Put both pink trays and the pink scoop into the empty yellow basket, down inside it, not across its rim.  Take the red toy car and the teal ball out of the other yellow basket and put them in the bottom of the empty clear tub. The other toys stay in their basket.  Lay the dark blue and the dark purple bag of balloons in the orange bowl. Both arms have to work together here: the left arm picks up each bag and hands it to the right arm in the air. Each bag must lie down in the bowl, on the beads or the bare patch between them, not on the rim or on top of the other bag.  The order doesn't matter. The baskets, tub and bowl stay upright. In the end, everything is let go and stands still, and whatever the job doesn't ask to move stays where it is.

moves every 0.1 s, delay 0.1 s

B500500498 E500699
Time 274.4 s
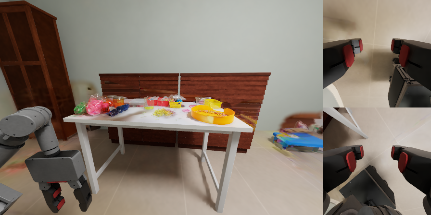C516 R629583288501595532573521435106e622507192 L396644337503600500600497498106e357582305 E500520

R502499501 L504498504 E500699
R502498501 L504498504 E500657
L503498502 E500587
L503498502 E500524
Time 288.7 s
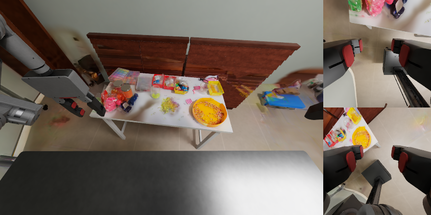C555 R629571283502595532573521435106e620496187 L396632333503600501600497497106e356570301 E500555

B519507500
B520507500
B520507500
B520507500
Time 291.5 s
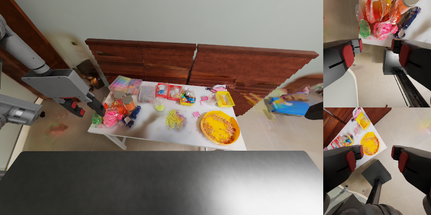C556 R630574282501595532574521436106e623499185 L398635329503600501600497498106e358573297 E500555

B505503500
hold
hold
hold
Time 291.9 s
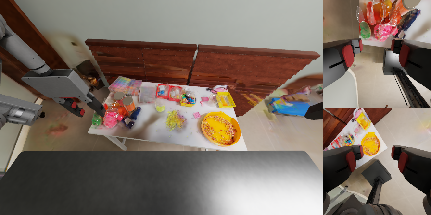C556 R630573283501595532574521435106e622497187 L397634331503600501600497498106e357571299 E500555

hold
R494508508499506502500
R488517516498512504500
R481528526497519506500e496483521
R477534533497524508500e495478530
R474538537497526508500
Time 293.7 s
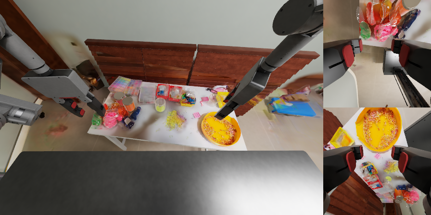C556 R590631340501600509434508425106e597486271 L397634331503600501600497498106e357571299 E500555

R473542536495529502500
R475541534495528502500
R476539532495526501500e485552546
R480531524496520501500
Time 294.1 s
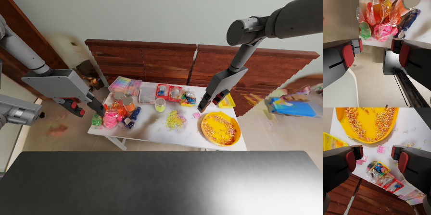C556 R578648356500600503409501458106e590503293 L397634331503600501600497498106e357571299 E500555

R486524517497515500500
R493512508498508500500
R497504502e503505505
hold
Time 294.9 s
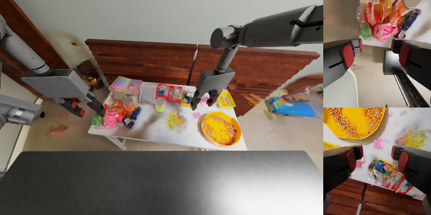C555 R571650363500600500403500474106e585510304 L395628331503600501600497499106e356566299 E500555

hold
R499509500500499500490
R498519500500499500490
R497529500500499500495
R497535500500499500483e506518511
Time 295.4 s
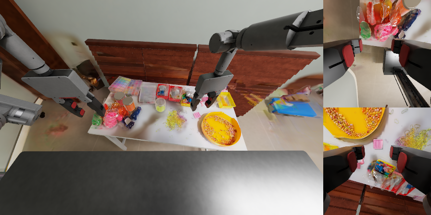C555 R570655364499600500403499474092e585513305 L395628331503600501600497499106e356566299 E500555

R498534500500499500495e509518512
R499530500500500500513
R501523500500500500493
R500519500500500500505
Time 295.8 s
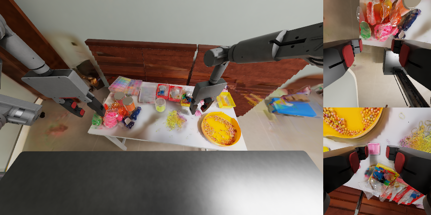C555 R569669363499600499404499473070e587520309 L395628331503600501600497499106e356566299 E500555

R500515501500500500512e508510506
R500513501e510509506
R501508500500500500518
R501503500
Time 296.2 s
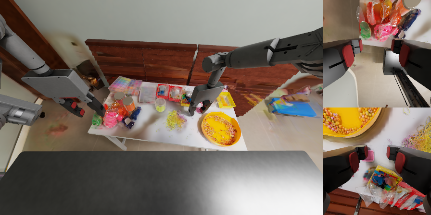C555 R569675364500600500404499473072e589524311 L395628331503600501600497499106e356566299 E500555

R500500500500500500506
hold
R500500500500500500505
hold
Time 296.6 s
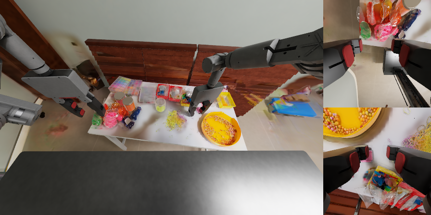C555 R569675364499600500404499473074e589525311 L395628331503600501600497499106e356566299 E500555

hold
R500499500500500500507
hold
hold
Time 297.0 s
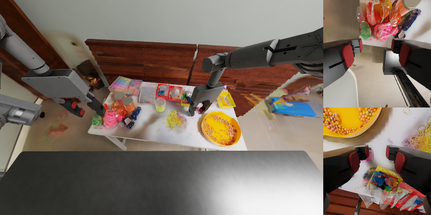C555 R569675364500600500404499473070e589525311 L395628331503600501600497499106e356566299 E500555

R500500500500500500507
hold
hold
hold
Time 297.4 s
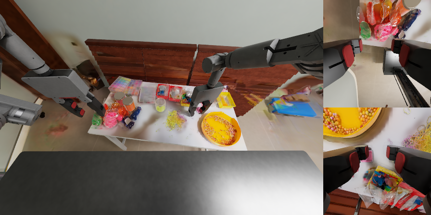C555 R569675364499600500404499473074e589525311 L395628331503600501600497499106e356566299 E500555

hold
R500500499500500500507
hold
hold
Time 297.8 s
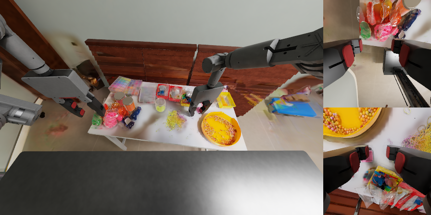C555 R569675364499600500404499473072e589525311 L395628331503600501600497499106e356566299 E500555

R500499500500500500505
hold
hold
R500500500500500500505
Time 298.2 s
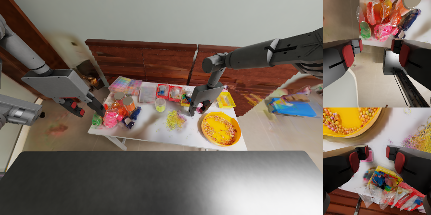C555 R569675364500600500404500473074e589525311 L395628331503600501600497499106e356566299 E500555

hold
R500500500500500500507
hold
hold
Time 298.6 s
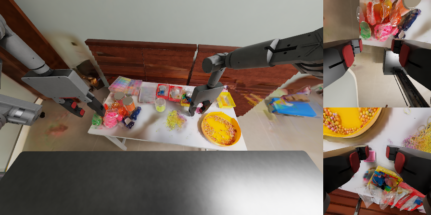C555 R569675364499600500404499473072e589525311 L395628331503600501600497499106e356566299 E500555

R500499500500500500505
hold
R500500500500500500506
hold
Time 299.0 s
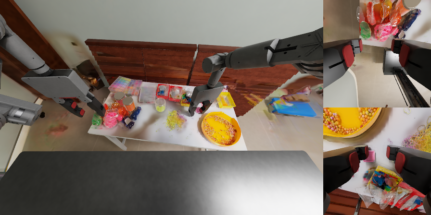C555 R569675364499600500404499473074e589525311 L395628331503600501600497499106e356566299 E500555

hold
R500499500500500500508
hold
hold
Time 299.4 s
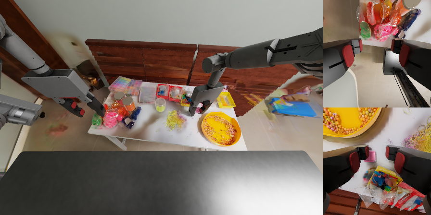C555 R569675364499600500404499473070e589525311 L395628331503600501600497499106e356566299 E500555

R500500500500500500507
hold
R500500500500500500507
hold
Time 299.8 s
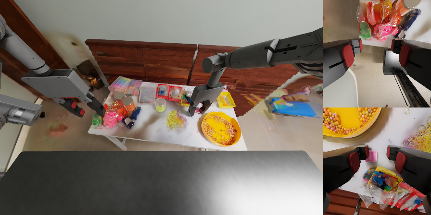C555 R569675364499600500404499473071e589525311 L395628331503600501600497499106e356566299 E500555

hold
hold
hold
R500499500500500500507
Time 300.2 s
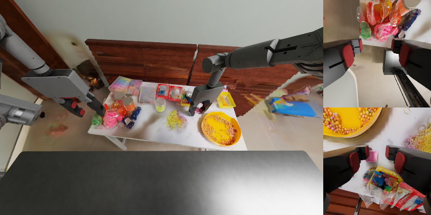C555 R569675364500600500404500473071e589525311 L395628331503600501600497499106e356566299 E500555

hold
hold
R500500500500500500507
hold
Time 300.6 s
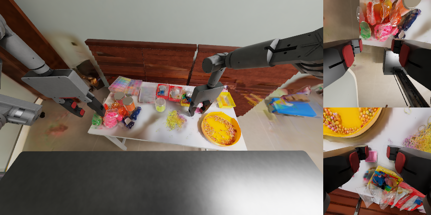C555 R569675364500600500404500472075e589525311 L395628331503600501600497499106e356566299 E500555

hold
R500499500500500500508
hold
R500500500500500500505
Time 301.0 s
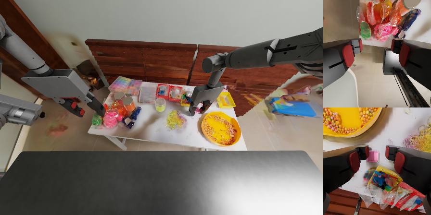C555 R569675364500600500404500472071e589525311 L395628331503600501600497499106e356566299 E500555

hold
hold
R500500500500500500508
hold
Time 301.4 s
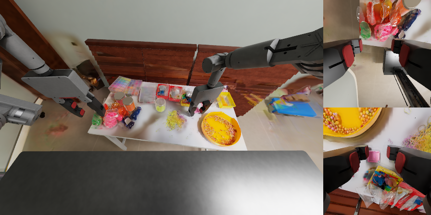C555 R569675364500600500404500473072e589525311 L395628331503600501600497499106e356566299 E500555

hold
R500499500500500500505
hold
hold
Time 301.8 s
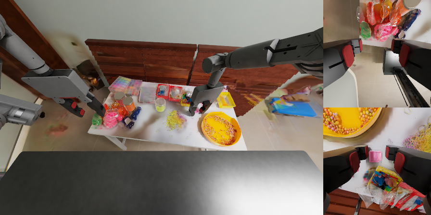C555 R569675364500600500404500473071e589525311 L395628331503600501600497499106e356566299 E500555

R500500500500500500515
hold
R500499500500500500514
hold
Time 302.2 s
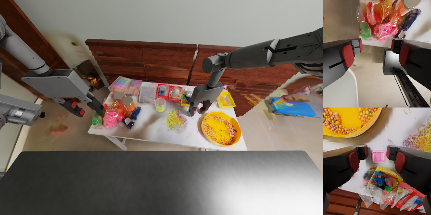C555 R569675364500600500404500473077e589525311 L395628331503600501600497499106e356566299 E500555

hold
R500500500500500500520
hold
R499500500500500500507
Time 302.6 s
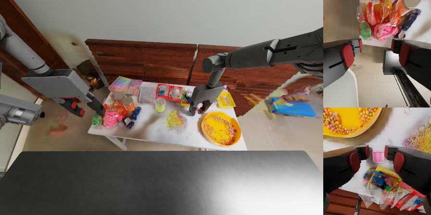C555 R569675364500600500404500473069e589525311 L395628331503600501600497499106e356566299 E500555

R499500500500500500506
hold
R500499500500500500516
hold
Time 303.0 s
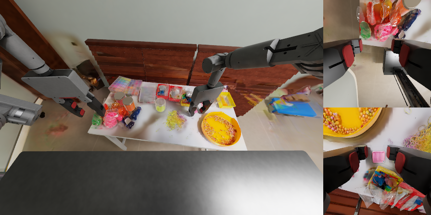C555 R569675364500600500404500473073e589525311 L395628331503600501600497499106e356566299 E500555

R500500500500500500507
R500500500500500500507
hold
R500499500500500500517
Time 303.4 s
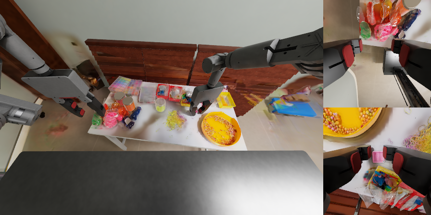C555 R570675364500600500404500473065e589525311 L395628331503600501600497499106e356566299 E500555

hold
hold
R500500500500500500516
hold
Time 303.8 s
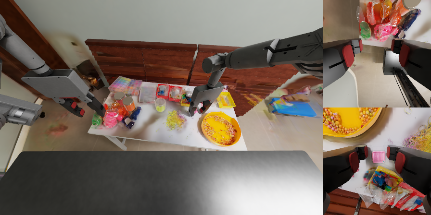C555 R570675364500600500404500473068e589525311 L395628331503600501600497499106e356566299 E500555

R500500500500500500514
hold
hold
R500499500500500500519
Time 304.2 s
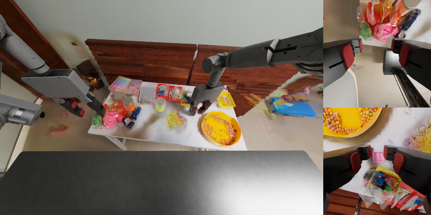C555 R570675364500600500404500473067e589525311 L395628331503600501600497499106e356566299 E500555

hold
R500500500500500500510
hold
hold
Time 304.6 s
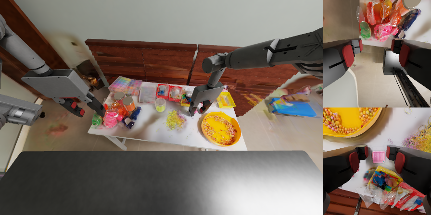C555 R570675364500600500404500473064e589525311 L395628331503600501600497499106e356566299 E500555

R500499500500500500518
hold
R500500500500500500506
R500500500500500500511
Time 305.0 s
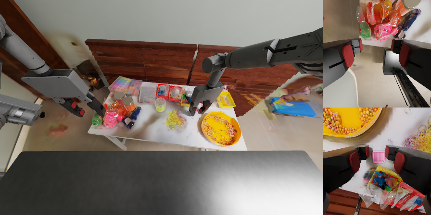C555 R570675364500600500404500473073e589525311 L395628331503600501600497499106e356566299 E500555

hold
R500499500500500500514
hold
hold
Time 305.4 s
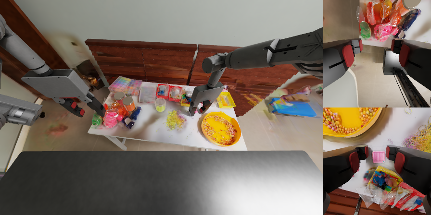C555 R570675364500600500404500473065e589525311 L395628331503600501600497499106e356566299 E500555

R500500500500500500518
hold
R500500500500500500511
hold
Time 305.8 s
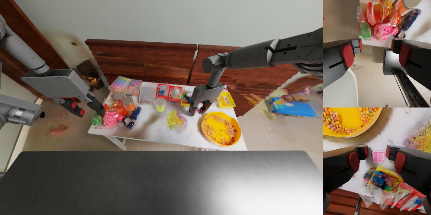C555 R570675364500600500404500472076e589525311 L395628331503600501600497499106e356566299 E500555

hold
R500499500500500500518
hold
R500500500500500500507
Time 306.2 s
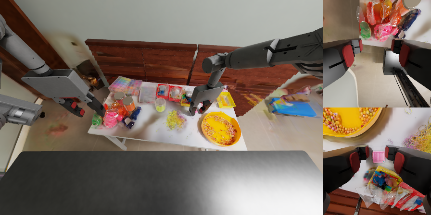C555 R570675364500600500404500472068e589525311 L395628331503600501600497499106e356566299 E500555

R500500500500500500510
hold
R500500500500500500517
hold
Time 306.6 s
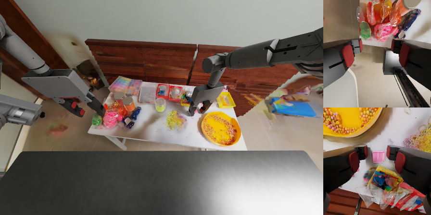C555 R570675364500600500404500472075e589525311 L395628331503600501600497499106e356566299 E500555

hold
R500499500500500500516
hold
R500500500500500500513
